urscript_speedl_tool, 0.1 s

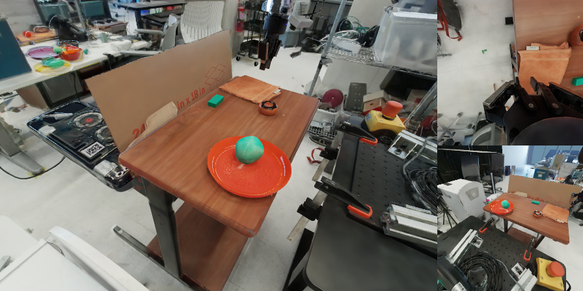R 190 280 804, -7 99 -8, -59 -11 -80, 35. Camera 347, 4 65 76, 100 -6 0

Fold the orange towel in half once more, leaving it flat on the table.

speedl(in_tool([-0.002, -0.004, 0.034, 0.00, 0.00, 0.00]), a=5)
rq_move(153)
